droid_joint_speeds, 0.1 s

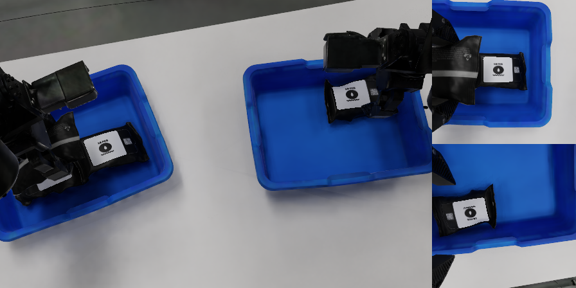R joints -54 -37 73 -74 4 43 43, 536 -264 121, 27 1 -96, 94 -21 26, 90. L joints -56 38 -69 -71 -6 39 -60, 506 269 138, 9 -11 -99, -97 -22 -6, 66. Camera 210 65 921, 31 -6 -95, -19 -98 0

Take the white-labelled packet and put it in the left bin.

[0.00, 0.13, 0.10, 0.25, 0.08, -0.08, -0.07, 0.13, -0.05, -0.06, -0.11, 0.09, -0.17, 0.06, 0.03, 0.76]
